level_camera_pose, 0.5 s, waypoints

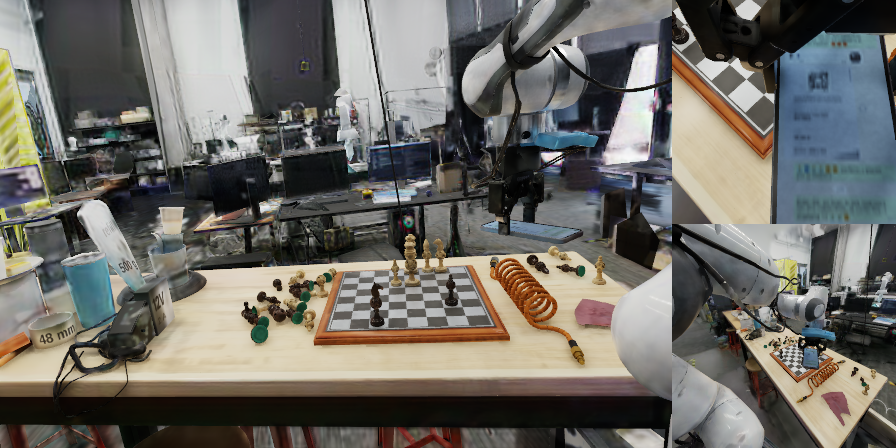R 326 240 768, -2 100 -2, 82 3 58, 79. Camera 441, -3 24 97, 99 10 0
R581560442498600498582503558079

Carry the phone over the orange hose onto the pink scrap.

R618579445500600500594500535039
